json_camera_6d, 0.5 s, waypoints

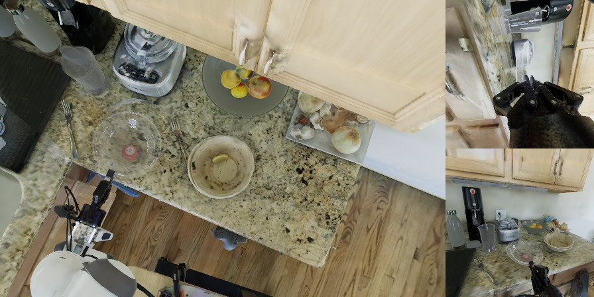R -356 81 1252, 36 -91 20, 14 -16 -98, 9. Camera 1317, 1 -20 -98
{"arm": {"position": [-0.356, 0.081, 1.252], "rotation": [-0.922, -0.382, -0.065, 0.137, -0.164, -0.977], "gripper": 0.009}}

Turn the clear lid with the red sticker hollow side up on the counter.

{"arm": {"position": [-0.364, 0.080, 1.287], "rotation": [-0.931, -0.359, 0.065, 0.006, -0.193, -0.981], "gripper": 0.000}}
